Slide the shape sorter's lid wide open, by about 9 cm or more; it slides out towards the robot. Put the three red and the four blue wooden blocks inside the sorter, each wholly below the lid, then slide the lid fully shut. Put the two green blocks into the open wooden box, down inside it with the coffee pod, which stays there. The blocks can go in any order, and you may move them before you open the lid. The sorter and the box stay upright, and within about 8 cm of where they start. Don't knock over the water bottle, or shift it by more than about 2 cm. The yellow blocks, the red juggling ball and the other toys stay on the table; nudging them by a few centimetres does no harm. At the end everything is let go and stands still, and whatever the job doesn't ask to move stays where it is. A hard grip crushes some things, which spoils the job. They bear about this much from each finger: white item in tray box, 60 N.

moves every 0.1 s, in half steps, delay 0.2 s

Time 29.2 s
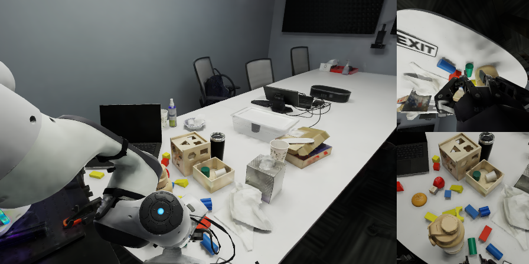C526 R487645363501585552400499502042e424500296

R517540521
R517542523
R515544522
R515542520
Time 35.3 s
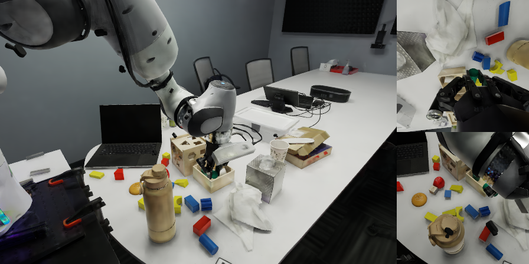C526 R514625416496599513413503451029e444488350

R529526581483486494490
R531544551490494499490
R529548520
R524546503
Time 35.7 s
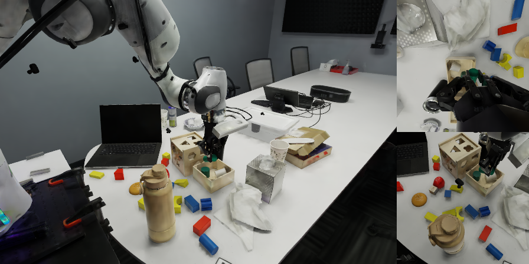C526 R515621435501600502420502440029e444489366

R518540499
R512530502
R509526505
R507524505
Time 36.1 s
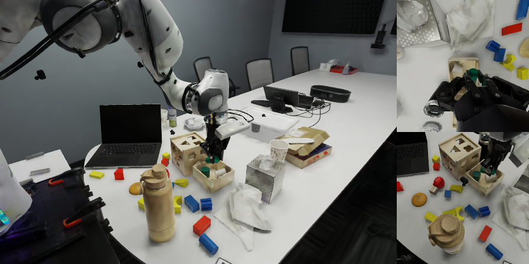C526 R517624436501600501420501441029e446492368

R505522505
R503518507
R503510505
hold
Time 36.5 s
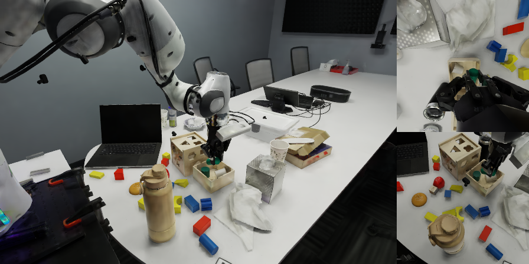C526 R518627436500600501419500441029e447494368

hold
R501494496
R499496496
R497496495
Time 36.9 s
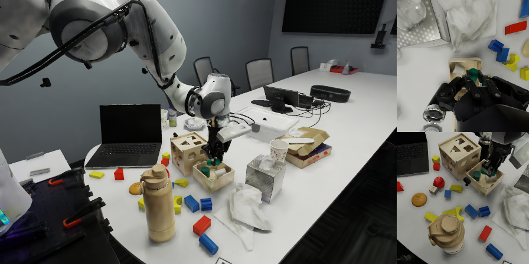C526 R519628437500600500419500441029e447496369

R497496495
R496496497
R496496497
R496496497
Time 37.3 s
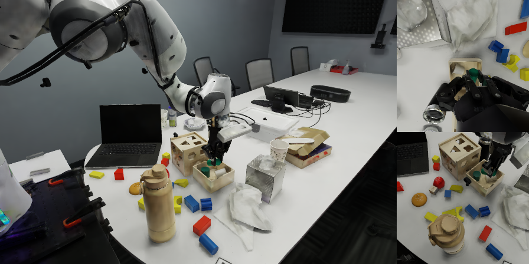C526 R519628437500600500420500440029e447496369

R496496497
R496496497
R496496497
R496496497
R496496497
R494498497
R494498497
R496500497
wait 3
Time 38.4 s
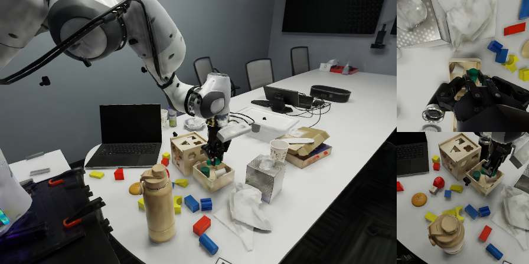C526 R518627436500600500420500440029e447495369

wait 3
R502506514500476500490
R503514525500450500490
R496524530500424500490
R491536533500410500490
R494546527500434500490
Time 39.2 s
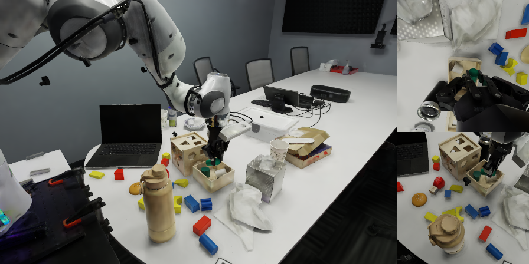C526 R518627437500600500429500430029e447495369

R499552520502460500490
R508552513502482500490
R516552512502490498490
R520552513503494496490
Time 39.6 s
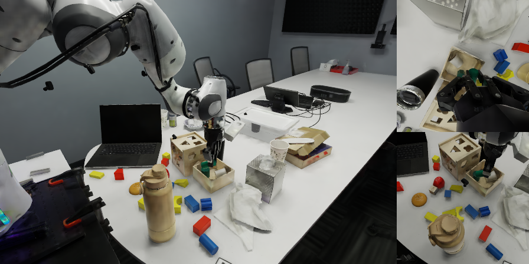C526 R514631439499600499454499411029e448498370

R522552513
R524554516
R524556516
R522560515
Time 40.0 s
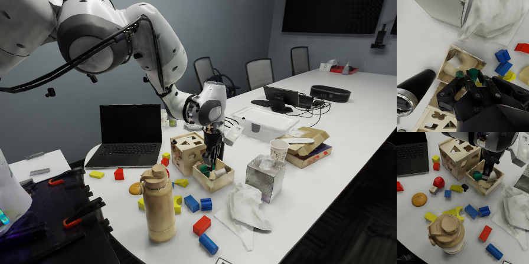C526 R514636439498600499456498410029e449501370

R520562515
R520558517
R522554517503498494490
R518544515503498494490
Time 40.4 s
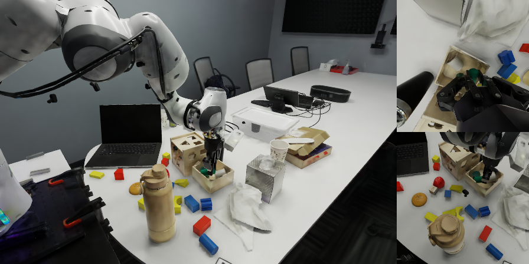C526 R514641439498600499456498410029e450505370

R514534512503498494490
R511526510501498494490
R509522509501498494490
R509520509501498494490
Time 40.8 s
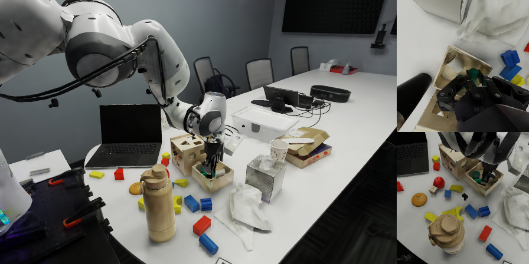C526 R514645439497600500456498410029e450508371

R509520509501498494490
R509520509501498494490
R509520509501498494490
R509520509501498494514
R507518511501498496509
R507514509500500498509
R507506507
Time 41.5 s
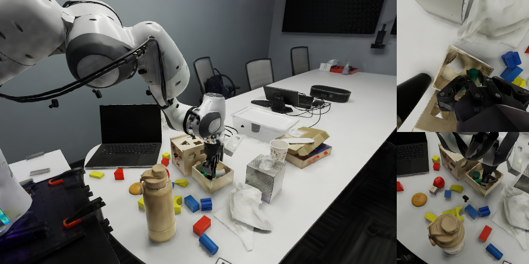C526 R514646439499600499457499410031e450508371

R510502503
R508500501
R504498501
hold
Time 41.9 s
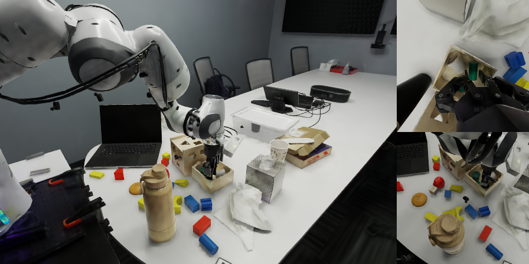C526 R514647440500600500457500410037e451510372

hold
hold
hold
hold
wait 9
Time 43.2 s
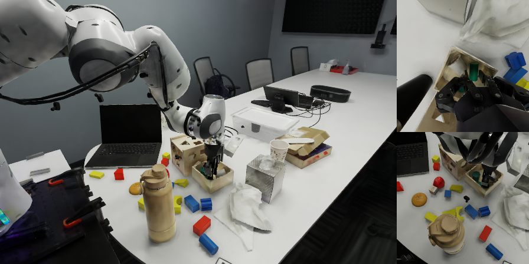C526 R515647440500600500457500410037e451510372

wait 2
R494484497
R489470494
R492436497
R496402497
R492366497
R487344494
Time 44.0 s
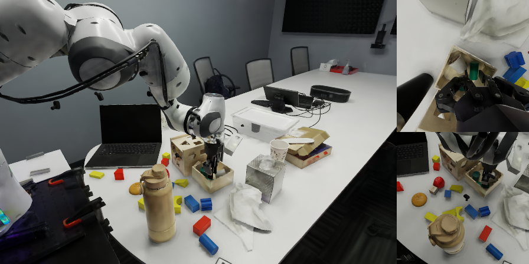C526 R515645441500600500457500410037e450508372

R464350499502516502527
R443366504506530503527
R406404519510564503524
R380436532513592506515
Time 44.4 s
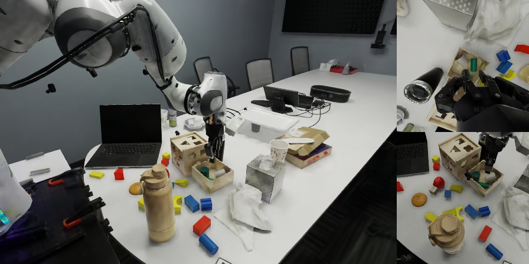C526 R516625444501600501454501411044e447496370

R364458545520612505507
R361468553520620503500
R363470551520626501500
R370464550518628499500
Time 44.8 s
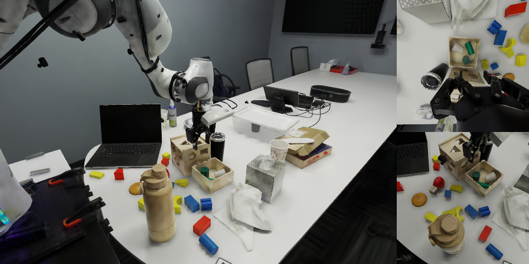C526 R501616452500600507420504441064e441484371

R376460547518626499500
R413460526514592498500
R417458527514590498500
R450462511513566496500
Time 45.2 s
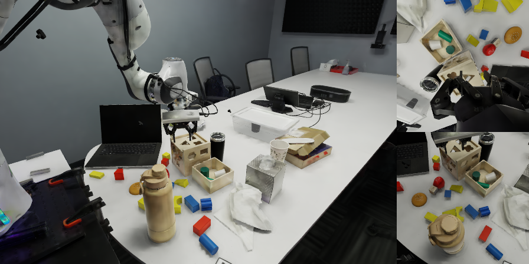C526 R481615462505599514400505499064e431475380

R443468518515578496500
R456472512512560498500
R438474524514574498500
R451476519512560500500
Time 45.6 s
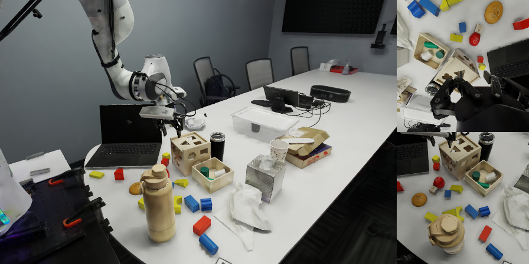C526 R471613467511598516407505536064e422470388

R446496523512560498500
R444516526514560500500
R455556520512546500500
R467592516508528499500
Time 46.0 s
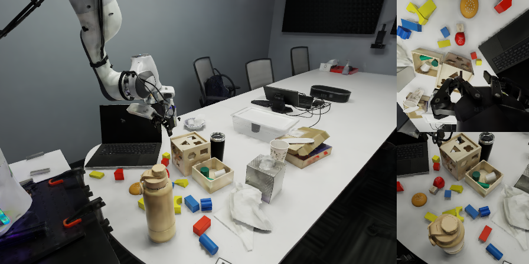C526 R462613471516597516423503563064e413468396

R484622510506514499500
R499640506504506499500
R511620510504502499500
R516594516507502497500
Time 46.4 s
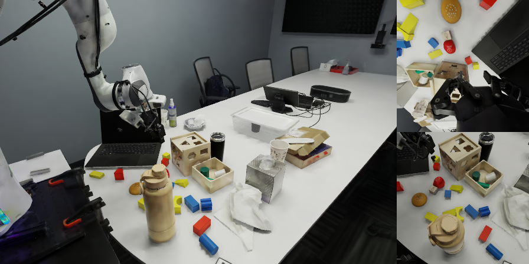C526 R455624472518597515433501574064e408473405

R518554519507502497500
R518524519507502497500
R514506518
R512498514
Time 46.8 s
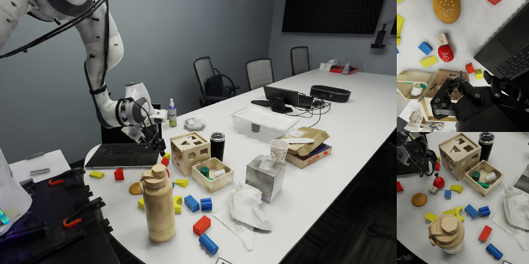C526 R455638472518597515433501575064e410483413

R510498512
R509498507
R507500505
R504502503
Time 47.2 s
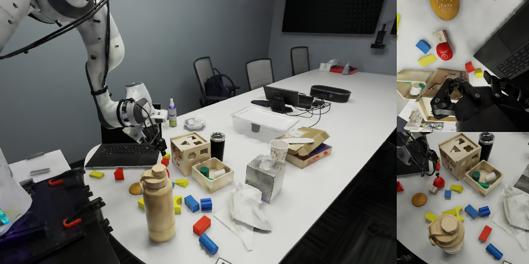C526 R456638473519597516434500575064e410484414

R502504502
hold
hold
hold
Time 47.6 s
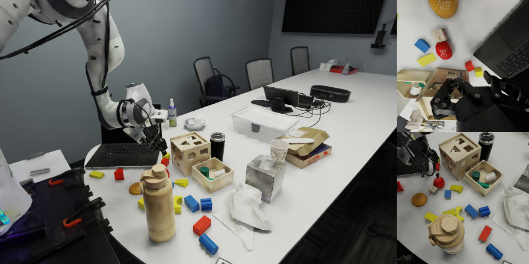C526 R456638474519597517435500576064e410485414

hold
hold
hold
hold
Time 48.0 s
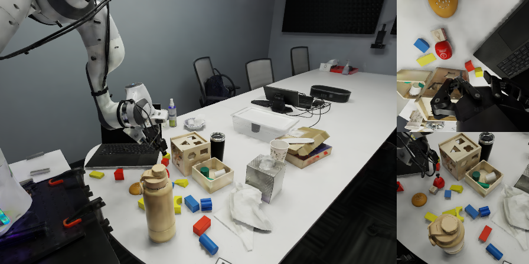C526 R456638474519597517434500575064e410485415

hold
R503500496500468500484
R507502495500438500484
R508512497500446502486
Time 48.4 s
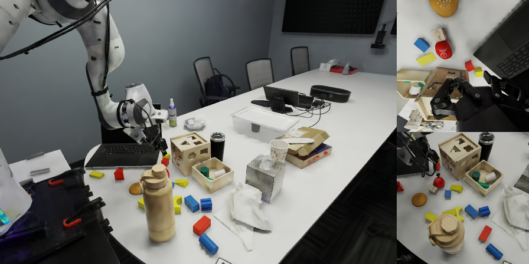C526 R456638474519597517433500574063e411485414

R514520498502466502500
R513528506502484502500
R502534514502492500500
R495536522502494502500
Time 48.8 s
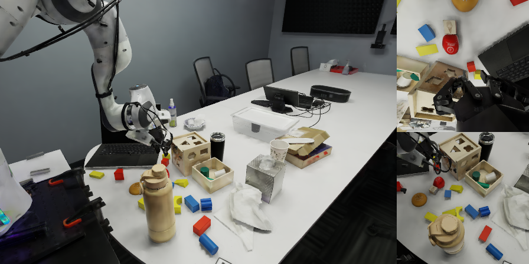C526 R458640473515597520418501557048e417487410

R495536520
R499536518
R504536517
R504536517
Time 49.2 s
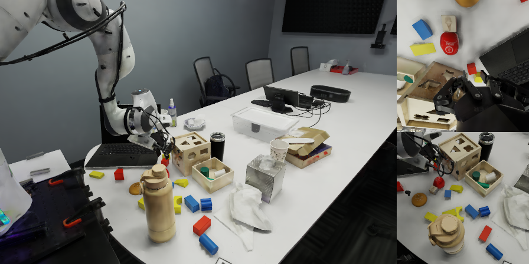C526 R458645474514597520417501555048e419491412

R504536517
R504534515
R504532515
R502522512
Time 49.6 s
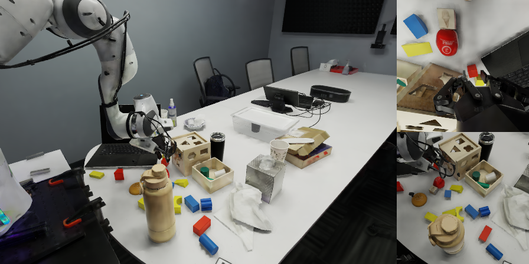C526 R459650475514597520416501555048e420496413

R501512508
R499504506
R497500504
R497498504
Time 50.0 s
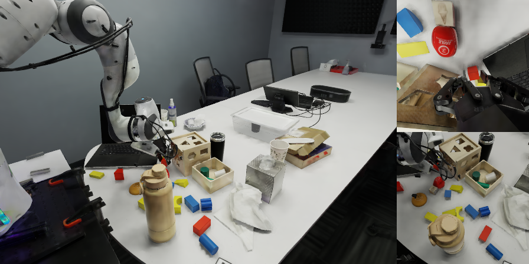C526 R459653476514597520416501555048e421499414

R497498504
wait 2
R498498502502500500460
R498498502502500500460
R498500500502500500460
R498500498500500500464
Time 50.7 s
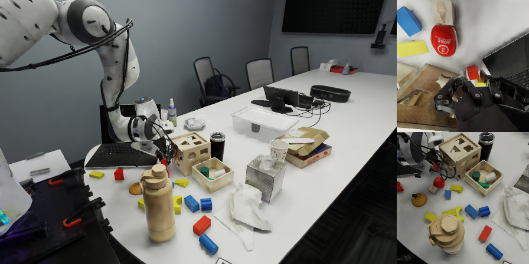C526 R459653477514597521416500555041e421499415

R498502498500502500471
R499502496500502500471
R499502496500502500471
R501502496
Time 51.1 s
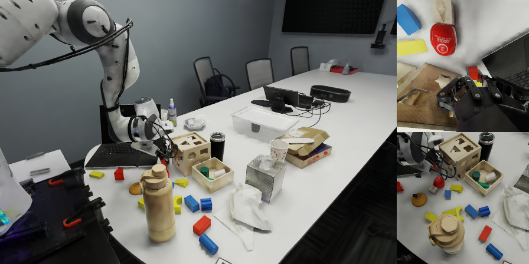C526 R459653477514597522416500554029e421499415

R501500496
R501500496
R499500496
R498500498
